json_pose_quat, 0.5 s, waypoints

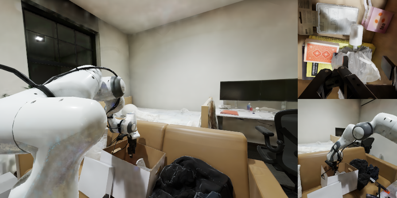R 664 231 191, 5 2 -100, 97 23 5, 55. Camera -121 -304 721, 90 44 -8, 44 -90 -1
{"arm": {"position": [0.664, 0.231, 0.191], "rotation": [0.013, 0.622, 0.783, 0.022], "gripper": 0.055}}

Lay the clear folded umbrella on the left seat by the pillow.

{"arm": {"position": [0.659, 0.240, 0.184], "rotation": [-0.003, 0.641, 0.767, 0.024]}}
